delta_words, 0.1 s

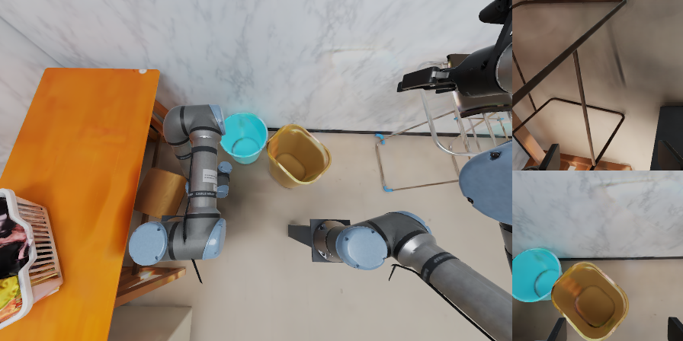R 374 348 295, 0 87 49, 100 2 -3, 87. L -322 1207 188, -51 80 -32, 85 40 -34, 88. Camera 1514, 0 96 27, 100 0 0

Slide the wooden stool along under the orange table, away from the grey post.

L left 2 down 11 near 8 tipaway 1 tipleft 1
